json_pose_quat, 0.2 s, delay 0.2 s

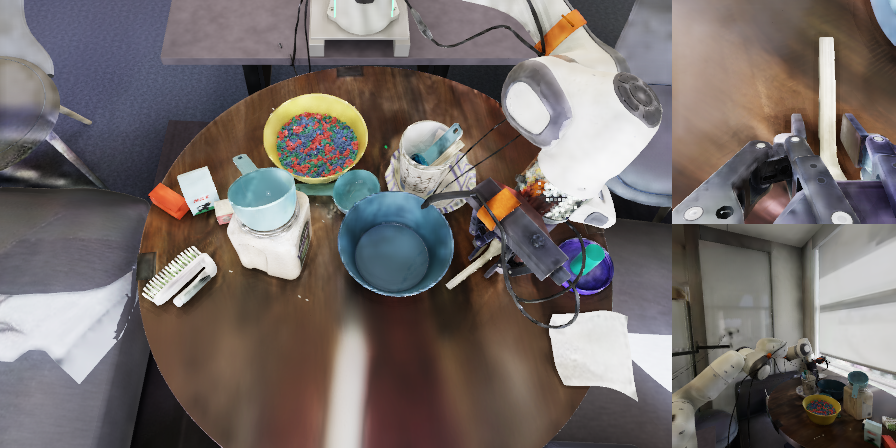R 782 172 14, 19 -28 -94, -80 -59 2, 33. Camera 1109 -60 798, -45 0 -89, -1 100 0
{"arm": {"position": [0.782, 0.172, 0.014], "rotation": [0.085, 0.880, -0.442, 0.149], "gripper": 0.033}}

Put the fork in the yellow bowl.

{"arm": {"position": [0.778, 0.170, 0.014], "rotation": [0.082, 0.879, -0.442, 0.156], "gripper": 0.034}}
